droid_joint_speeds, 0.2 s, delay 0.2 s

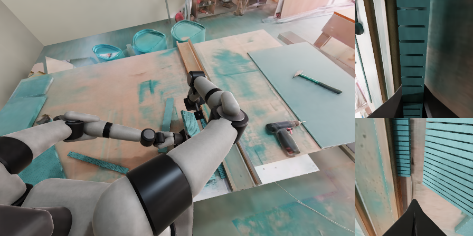R joints -64 34 -63 -68 -90 -67 -25, 502 -235 100, 14 -14 -98, -28 94 -17, 0. L joints -52 12 -95 -95 -37 13 -16, 317 -220 63, 20 -73 -66, -19 63 -75, 16. Camera 41 -221 733, 53 12 -84, 8 -99 -9

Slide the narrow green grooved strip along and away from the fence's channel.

[0.09, -0.06, 0.06, 0.09, -0.34, 0.16, 0.18, 1.00, -0.11, 0.16, -0.01, -0.16, 0.08, -0.02, -0.05, 0.98]
